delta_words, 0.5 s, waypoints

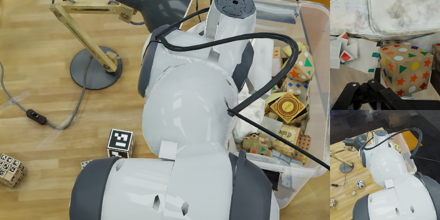R 104 1008 583, -3 100 2, -15 2 -99, 76. Camera 1237, 0 87 49, 100 0 0

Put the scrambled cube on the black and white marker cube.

R left 1 up 2 away 2 open 1
